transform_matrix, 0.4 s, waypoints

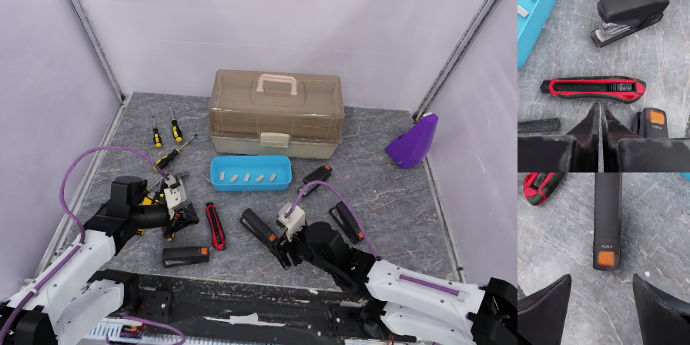R 172 -63 81, 52 69 -50, 80 -61 -1, 60. L 204 164 110, 37 -83 -43, -91 -41 2, 0. Camera -127 -19 854, 55 3 -83, 7 -100 1
right matrix: 0.310 0.796 0.520 0.172 0.394 -0.605 0.692 -0.063 0.866 -0.010 -0.501 0.081; gripper: 0.060
left matrix: 0.188 -0.911 0.366 0.204 -0.383 -0.412 -0.827 0.164 0.905 0.015 -0.426 0.110; gripper: 0.000

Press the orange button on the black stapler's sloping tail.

right matrix: 0.281 0.783 0.554 0.180 0.351 -0.622 0.700 -0.061 0.893 -0.002 -0.450 0.094
left matrix: 0.171 -0.911 0.375 0.204 -0.381 -0.412 -0.828 0.164 0.909 -0.001 -0.417 0.107
